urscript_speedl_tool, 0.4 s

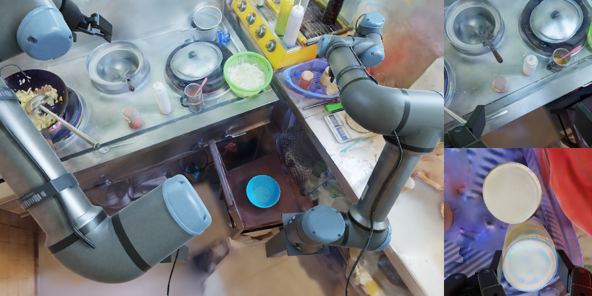R 541 904 820, 0 100 1, 100 0 0, 56. L -344 453 557, 2 89 46, 100 -1 -4, 88. Camera 999, -1 89 46, 100 1 0

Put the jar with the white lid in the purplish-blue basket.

speedl(in_tool([0.000, 0.000, 0.000, 0.00, -0.01, 0.00]), a=5) # right
rq_move(54) # right
speedl(in_tool([0.000, 0.000, 0.000, 0.00, 0.00, 0.00]), a=5) # left
rq_move(0) # left
